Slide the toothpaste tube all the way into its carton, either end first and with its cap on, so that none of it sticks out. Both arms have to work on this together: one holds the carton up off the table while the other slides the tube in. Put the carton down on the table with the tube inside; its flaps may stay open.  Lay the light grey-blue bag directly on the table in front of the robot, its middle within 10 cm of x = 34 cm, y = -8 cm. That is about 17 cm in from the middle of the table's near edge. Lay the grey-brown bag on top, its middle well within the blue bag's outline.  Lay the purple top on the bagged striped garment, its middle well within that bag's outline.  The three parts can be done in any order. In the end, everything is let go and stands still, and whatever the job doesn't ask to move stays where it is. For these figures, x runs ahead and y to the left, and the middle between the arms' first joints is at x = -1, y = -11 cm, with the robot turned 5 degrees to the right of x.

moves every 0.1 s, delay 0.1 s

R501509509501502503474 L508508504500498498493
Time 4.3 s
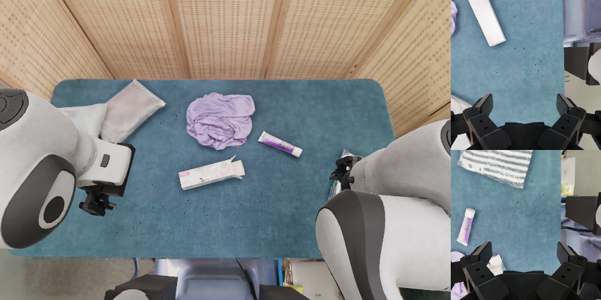C569 R561639273500600502491502400085e551555154 L438641281499600498489498401085e426555165

R501518517501503505474 L516516509501497495493
R502529527502505508477 L525526513501495493500
R502539532502507510487 L532534515500493491500
R503544535502507512500 L535539515499492491500
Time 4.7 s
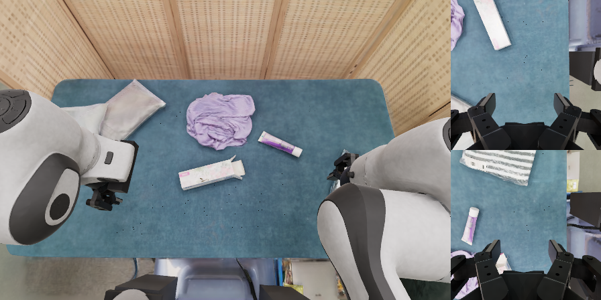C569 R561643279495600505487504401060e552554159 L442644285504600501491501400078e426554169

R502535526501505509500 L528531510498494493500
R502534527501504509500 L528531510499494493500
R500534529501505509500 L530531512499493492500
R500536535502505511500 L533534514500492491500
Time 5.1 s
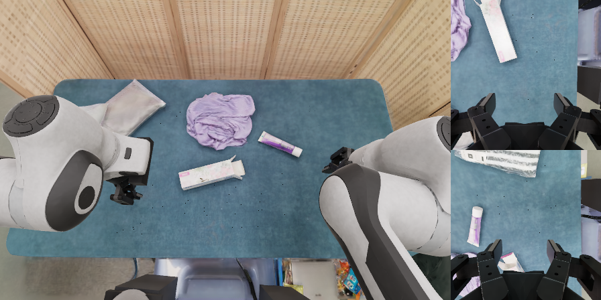C569 R562653286487599507480504402060e554550171 L450652289512599501496502400078e426551177

R500530529502504509500 L527529510499494493500
R502532531502504509500 L528531510499494493500
R502533534502504509500 L529532512499493492500
R502536538503505510500 L533535514500492491500
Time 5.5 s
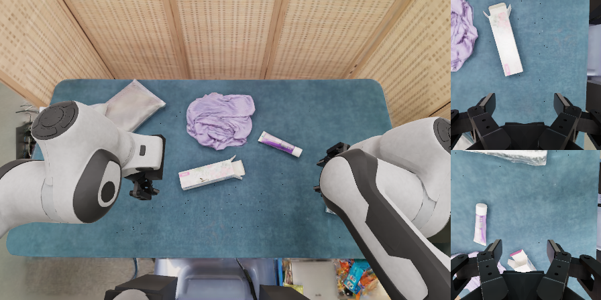C569 R563661294478597511474505404060e556548182 L457660293519598503502502400078e426549185

R503531531502504507500 L526530510499493493500
R504534532501504507500 L526532510499494493500
R503535534502504508500 L528533512499494492500
R503538538503505509500 L531535515500493491500
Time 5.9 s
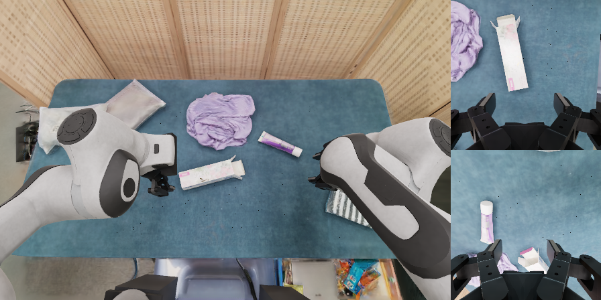C569 R563669301470594514468504405060e558548195 L465668297526596505509502400078e428548195

R504532532502504507500 L524529512500495493500
R506535533502504506500 L524531514500496493500
R506536535502504507500 L526531517500495492500
R505539539503505508500 L530534520500495491500
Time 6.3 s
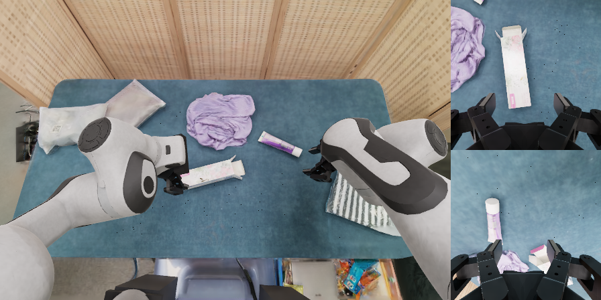C569 R563678310463591518463503407060e558551209 L473675300534594507515502401078e431548205

R506533532502504506500 L524529517500496493500
R507535532502504506500 L524531518500496494500
R507534531502504506500 L523530518500496494500
R507532530503504507500 L523528518501496494500
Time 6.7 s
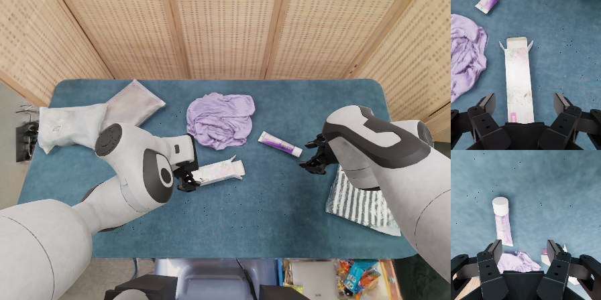C569 R564686318457588522457502410060e558555221 L480683304541591509520501402078e436549215

R506530527502503506500 L521527516501496495500
R503524522501502506500 L518523514501497496500
R501520520501502505500 L516520512500498497500
R500516517502501505500 L514517510501498497500
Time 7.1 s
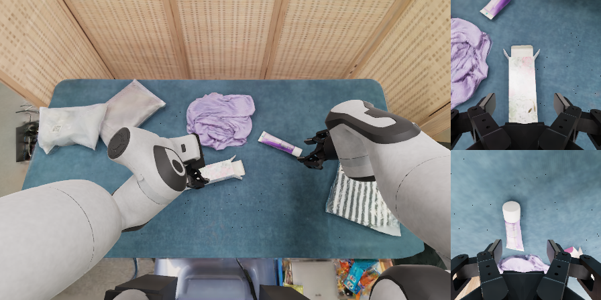C569 R565694324454585525453501412060e559560231 L485689307545588511524500403078e440552223

R499513515502501505500 L512514509501498498500
R500512512501500505500 L511513507
R500512511501500504500 L510512506501499498500
R500511511501500504500 L510512506
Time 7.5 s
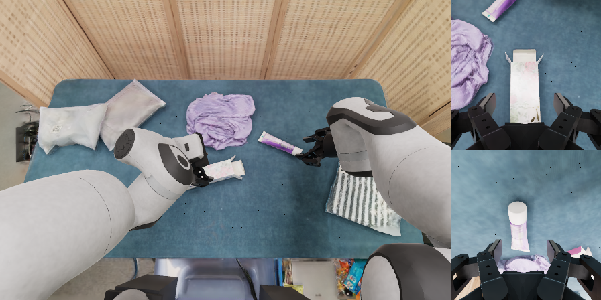C569 R566696327453584526452500412060e560562234 L488691309547588512525500403078e442553226

R499512511502501504500 L509512506501499498500
R499510509502500504500 L508511505
R499508506501500503500 L506509504
R499506504 L504507503
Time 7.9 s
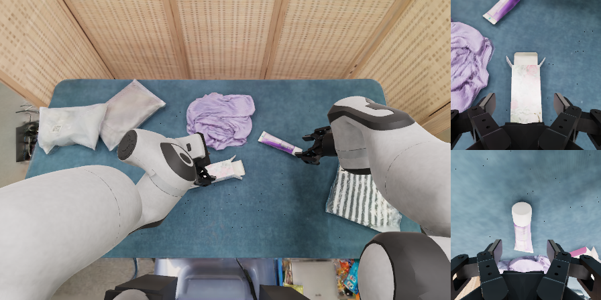C569 R566698329451583527451500413060e560563237 L489693310548587513526500403078e443554229

R499504504 L503506502
R498503503 L503505501
R498503503 L502505501
R499503502 L501504501
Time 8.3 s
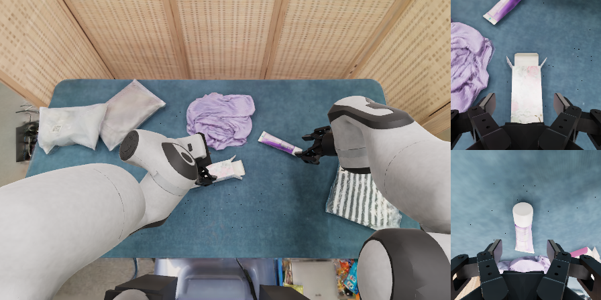C569 R565698329451582528451500413060e560564237 L490694310548587513526500403078e444555230

R500503501 L500502501
R500502501
hold
hold
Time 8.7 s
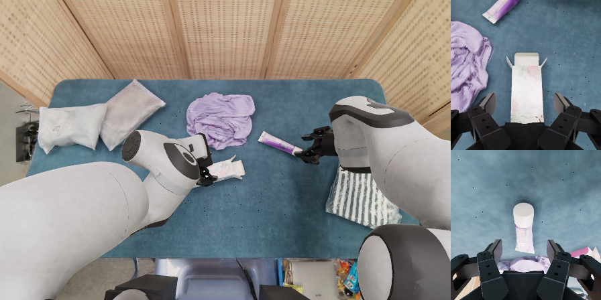C569 R565699330450582528451500413060e561565238 L490694310548587513526500403078e444555230

hold
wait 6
R495505503 L501510499
R489510507 L502520498
R486519510500499500500 L501531498
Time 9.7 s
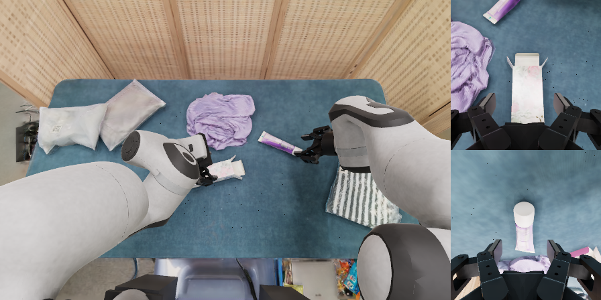C569 R564699330449581528451500413060e561565239 L490695310549586514526500403078e445556232

R485528513 L501538499
R491534511 L501542502
R496538509 L501542504
R501537506500500497500 L501540506
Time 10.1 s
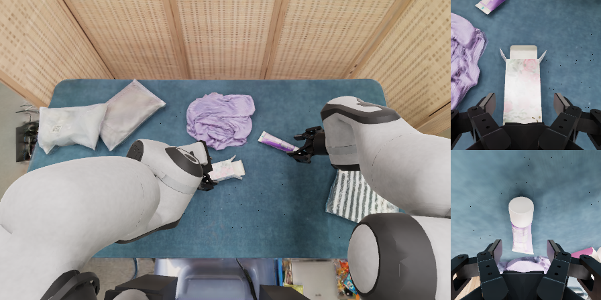C569 R559707332447581527453498412060e561570244 L490706308549586513526500403078e448560239

R503535505500500497500 L500538506
R504525505501500497500 L500528507
R505515505 L500518506
R505508505 L500509506
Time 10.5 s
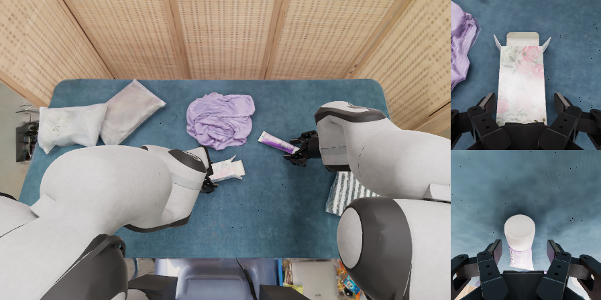C569 R559714332448581526453498412060e561573248 L490713309549586513526499403078e450564244

R504503505501501498460 L500504505500499501460
R504502504501501498460 L500502504500499501460
R503502503500501498460 L500502504500499501460
R503502502500501498460 L500502503500499501460
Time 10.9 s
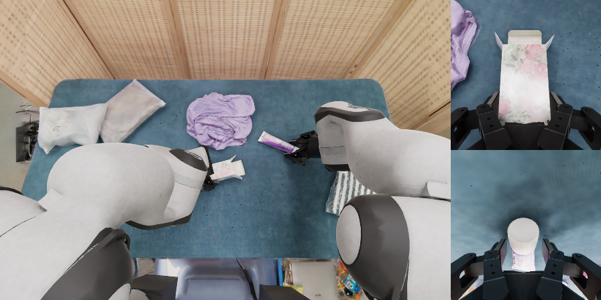C569 R560714333448581527453500412038e561574248 L490714310548586513526500403054e450565245

R502502501500500499462 L500502501500499500460
R501502501500500499471 L500502500499499500460
R501493500500500499471 L500494500499500500460
R501485500499500499472 L500485500
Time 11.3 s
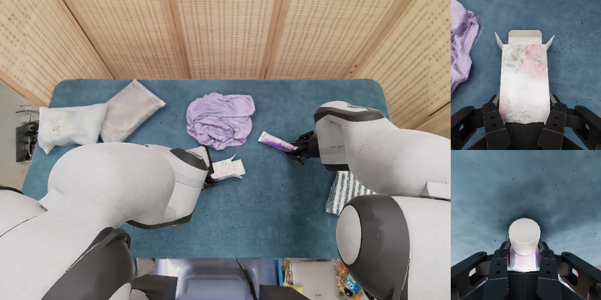C569 R560714333449582528453500412029e561574248 L490714310548586514527500404053e450565245

R501476500 L500477500
R500468499 L500468499
R499470497 L499471497
R499475495 L498477494
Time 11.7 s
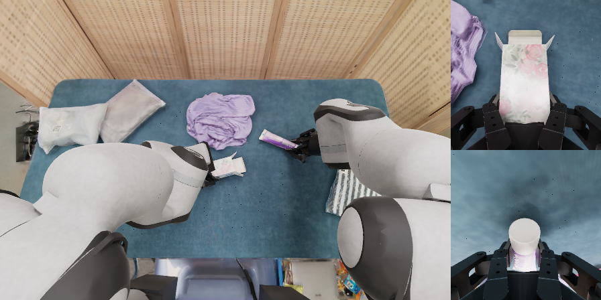C569 R561710335450582528453502412029e561573247 L492710312548586514527500404053e450564244

R498483492 L496484490
R498488489 L495490489
R498491488 L495492489
R498490489 L496492490
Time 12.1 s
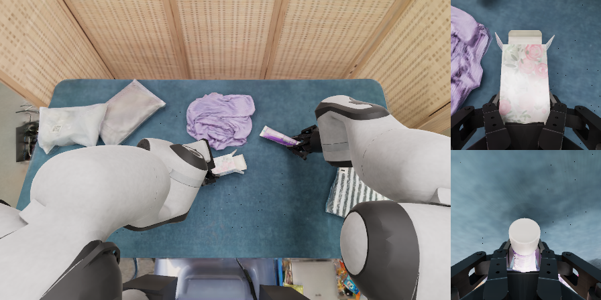C569 R561709335450582528452501412029e561571245 L491708312548587514527500404053e449562241

R497490491 L497491491
R497491493 L498492494
R497494496 L499495496
R498497498 L501498498
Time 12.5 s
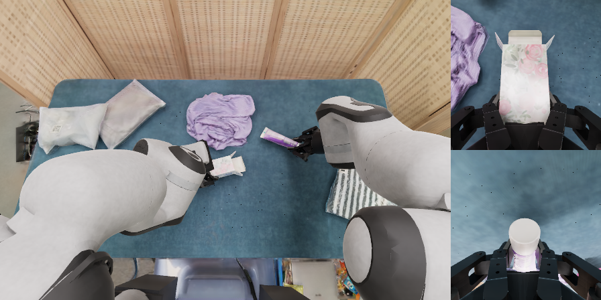C569 R561706333450582527452500412029e560569244 L490705310548587513527500404053e448560239

hold
R500502501 L502502500
R500503501 L502502501
R501503502 L501502502
